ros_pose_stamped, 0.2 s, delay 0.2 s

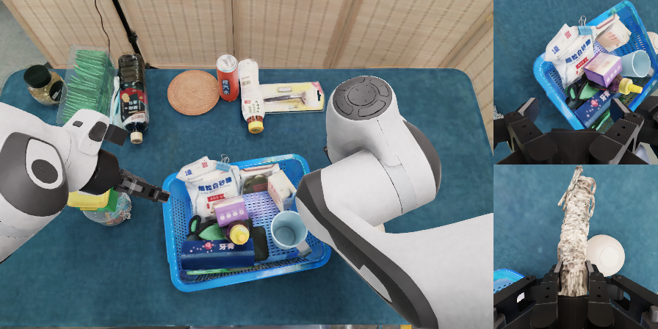R 411 -188 185, 6 -24 -97, -69 -71 14, 25. L 336 214 222, 7 -48 -88, -35 -83 43, 85. Camera 148 7 854, 38 3 -92, 9 -100 0
right_pose: {position: {x: 0.4106, y: -0.1878, z: 0.1851}, orientation: {x: 0.923, y: -0.365, z: 0.070, w: 0.101}}
right_gripper: {position: 0.0250}
left_pose: {position: {x: 0.3362, y: 0.2140, z: 0.2220}, orientation: {x: 0.954, y: -0.167, z: 0.076, w: 0.236}}
left_gripper: {position: 0.0849}

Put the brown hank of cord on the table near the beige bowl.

right_pose: {position: {x: 0.4773, y: -0.2316, z: 0.1136}, orientation: {x: 0.822, y: -0.543, z: 0.128, w: 0.118}}
right_gripper: {position: 0.0001}
left_pose: {position: {x: 0.3331, y: 0.1014, z: 0.2091}, orientation: {x: 0.992, y: 0.031, z: 0.023, w: 0.121}}
left_gripper: {position: 0.0850}
